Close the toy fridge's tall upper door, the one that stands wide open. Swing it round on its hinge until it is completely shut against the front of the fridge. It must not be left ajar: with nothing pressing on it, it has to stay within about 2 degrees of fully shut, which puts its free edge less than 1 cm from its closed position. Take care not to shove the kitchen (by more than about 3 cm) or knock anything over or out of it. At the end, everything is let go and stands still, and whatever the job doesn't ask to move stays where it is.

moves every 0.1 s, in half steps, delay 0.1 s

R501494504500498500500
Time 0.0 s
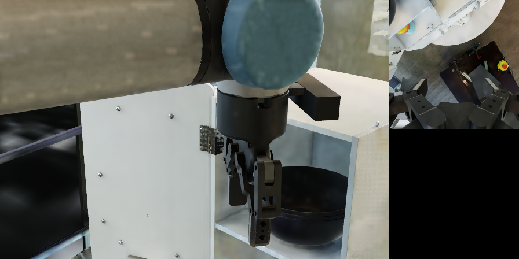C519 R517577395500600502519502402085

R505480520500492500500
R510460544500484500500
R514442570500474500500
R514428593498468499500
R509418617498460501500
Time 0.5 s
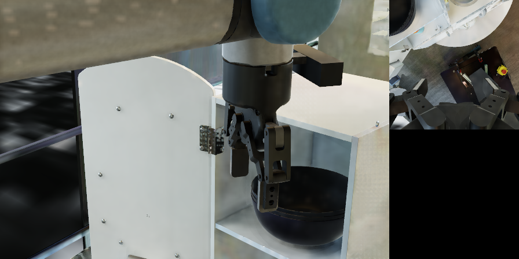C519 R519568404500600502529502404085

R499416637498456501500
R488418654498452501500
R472426669498450499500
R455434676498448499500
R436448677498448499500
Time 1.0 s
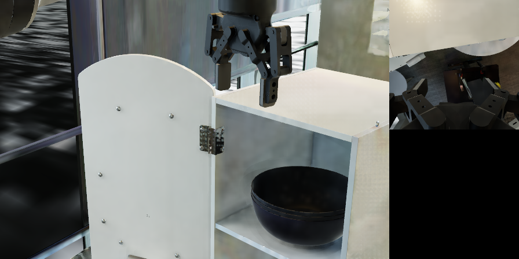C519 R517549438500600501561501421085

R421458671498450499500
R407470661498454501500
R402482643498458501500
R402494622498462501500
R411500598500468500500
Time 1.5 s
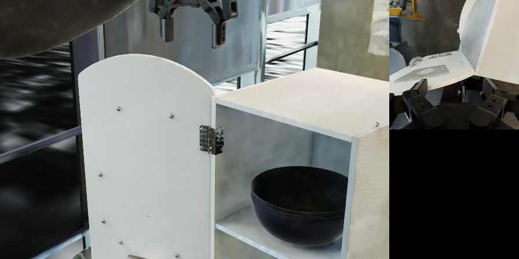C519 R499540475500600500586500449085

R428504571498476499500
R455504543498486499500
R481506517498494499500
R495506503
R498506499
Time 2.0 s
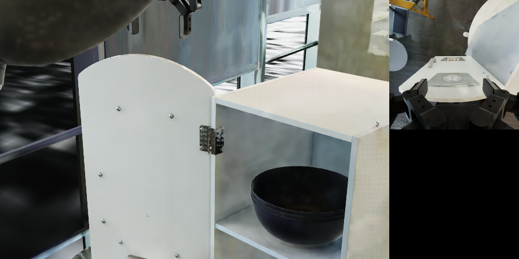C519 R487540487500600500592500461085

hold
hold
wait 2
R499514498500498500460
R499526496500498500460
R499532496500498500460
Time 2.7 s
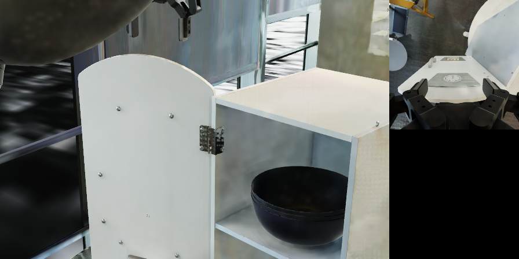C519 R487542487500600500592500462077

R498528493500500500460
R498528493500500500460
R496526493500500500460
R494524490500500500464
R492522485502500501479
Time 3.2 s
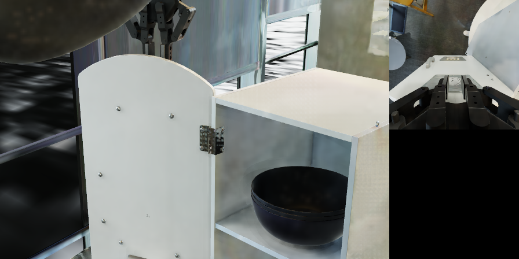C519 R486549486500600499593500462013

R493522481502500501494
R489516478
R489510474500502500500
R487506473
R487502472501504498499
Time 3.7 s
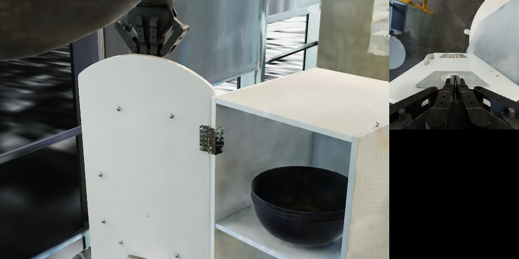C519 R484554482500600499593500462001

R485500471
R486498469502504501499
R486498469
R488496470502504501499
R490494470501504498499
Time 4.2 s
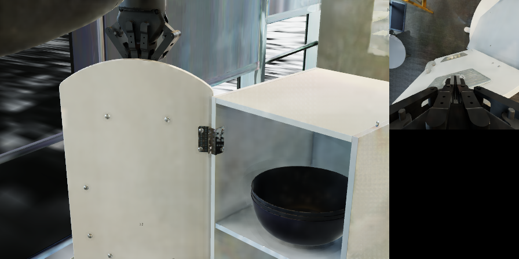C519 R481555475499600500592500460001

R490496468501506498499
R493496467500506500499
R493496467502506501499
R495496467502506501499
R497496466502506501499
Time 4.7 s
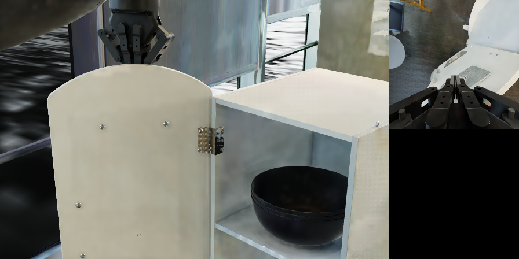C519 R479555468500600500590500457001

R499496466500506500499
R501496467500506500499
R503498468500508500499
R503498466502508501499
R505498466502508501499
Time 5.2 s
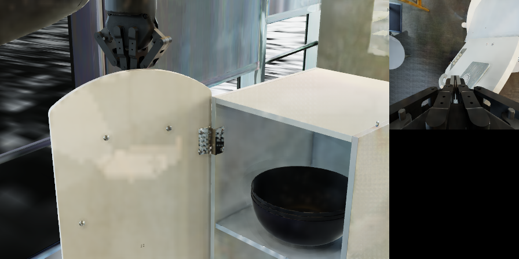C519 R479555461500600499588500453001

R507496467502508499499
R509496467500508500499
R509496467500508500499
R511498468500508500499
R513498468501508498499
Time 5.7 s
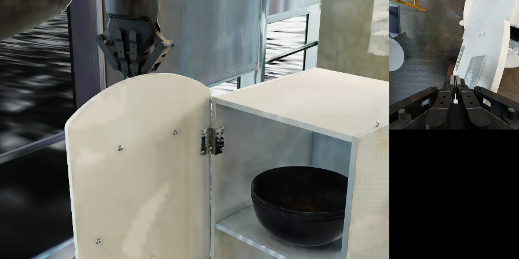C519 R480555454500600499585500448001

R515498469500508500499
R517498469502508501499
R516498471502508501499
R518498472502506499499
R518498472500506500499
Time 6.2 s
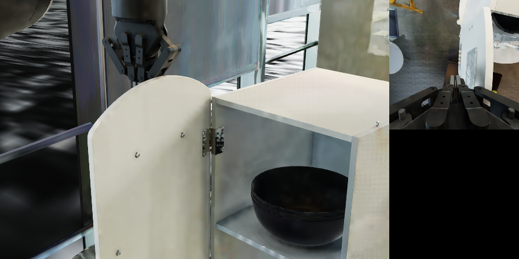C519 R483555447500600500582500443001

R520498472500508500499
R522498475500508500499
R523498475500508500499
R523498475500506500499
R523498475500508500499
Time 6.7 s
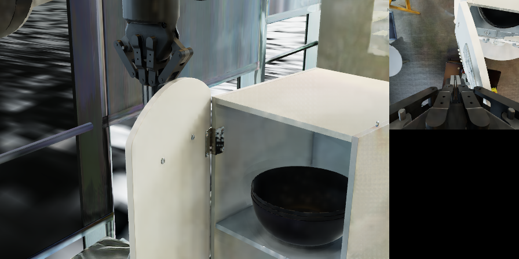C519 R488555442500600500579500439001

R525498478502506501499
R527498478500508500499
R526498480500506500499
R528500481500506500499
R528500483502506499499
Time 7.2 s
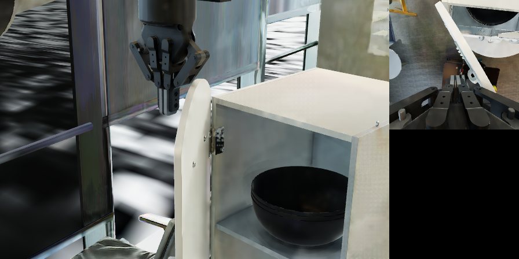C519 R494554437500600499576500435001

R530498483502506499499
R531498486500506500499
R530498488
R530498490500506500499
R531498492
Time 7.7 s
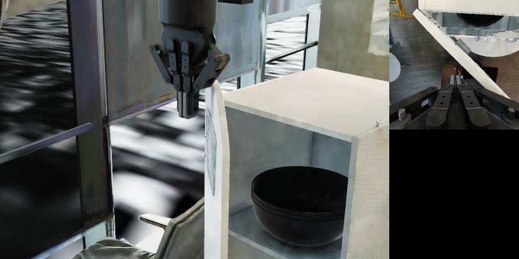C519 R500555434500600499574500433001

R533498493
R533500493500504500499
R535498495
R534498497
R534498499500502500499
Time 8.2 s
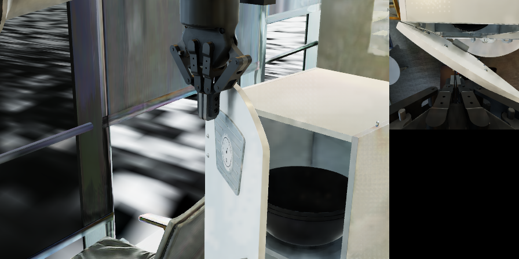C519 R507555433500600500572500430001

R533498501
R534498503500504500499
R532498505
R530500504
R528500506
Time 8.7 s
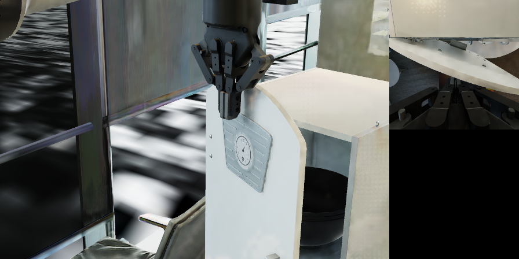C519 R514554433500600499570500429001

R526498505
R523498506
R521498506
R519498505
R517498505
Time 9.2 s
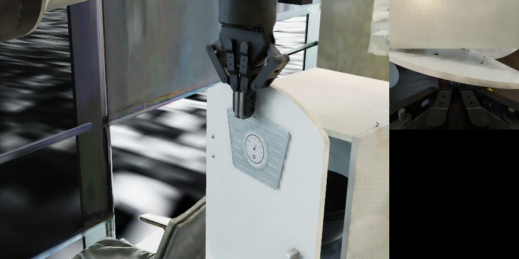C519 R519555434499600499570500429001

R515498504
R515500504
R512498503
R512498503
R511498505
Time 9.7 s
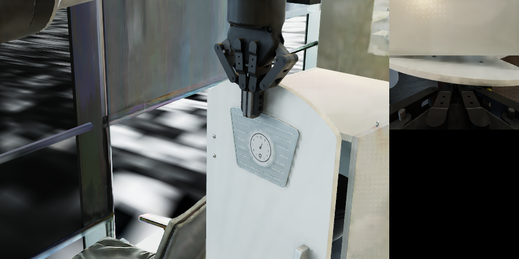C519 R522555435499600499570500429001

R511498505
R509498505
R510498503
R510500503
R510498503
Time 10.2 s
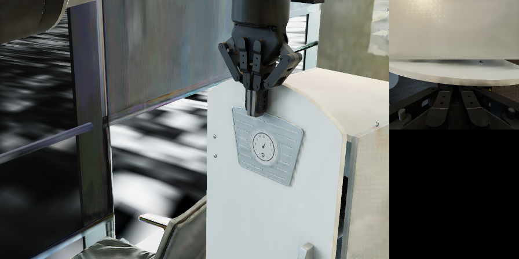C519 R523555436499600499570500429001

R508498502
R508498502
R508500502
R510498503
R510498503
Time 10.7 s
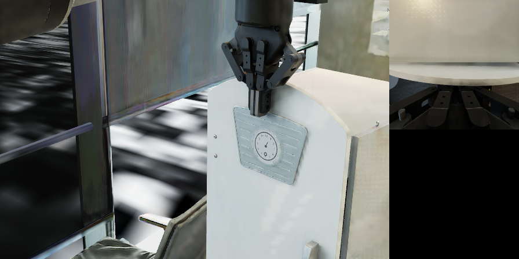C519 R524555437499600499570500429001

R508498502
R508500502
R508498502
R508498502
R506498502
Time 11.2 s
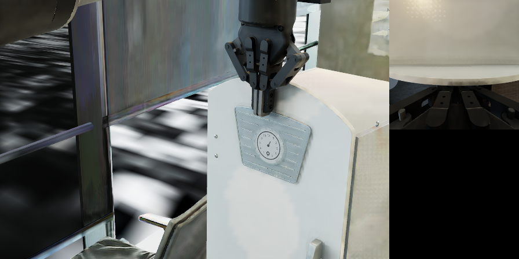C519 R525555437499600499570500429001

R504498501
R504498501
R504498501
R504498501
R504498501
R504498501
R504498501
R496488493502500499540
R486478484502500499540
R475454472501500498540
R468440466500502500540
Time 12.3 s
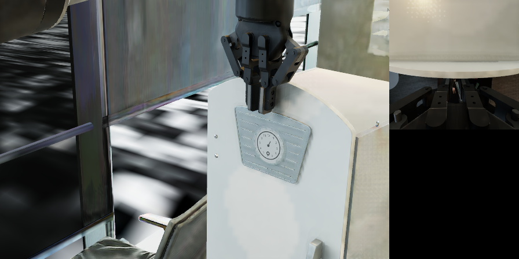C519 R524552436500600500571500429020

R468424466500502500540
R469422469502500501540
R481432480501500498535
R487448486502500499523
R495472495501502498510
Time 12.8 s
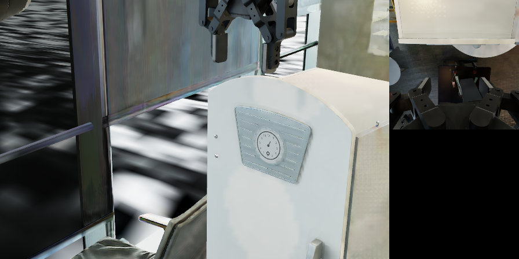C519 R518537429500600500571500429079

R497486497
R498496499
hold
hold
hold
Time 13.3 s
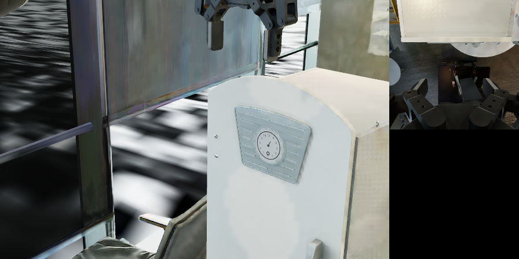C519 R517535429500600500570500429085

hold
hold
hold
hold
hold
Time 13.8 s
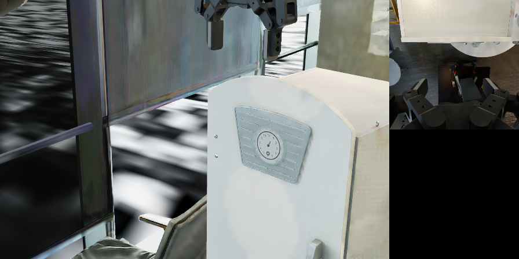C519 R517535429500600500570500429085

hold
hold
hold
hold
hold
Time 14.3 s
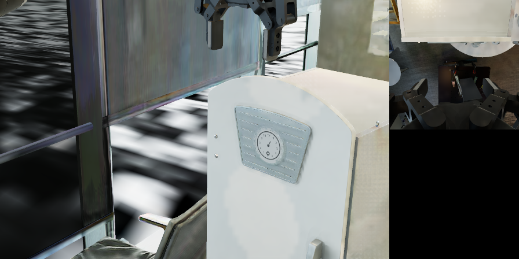C519 R517535429500600500570500429085

done
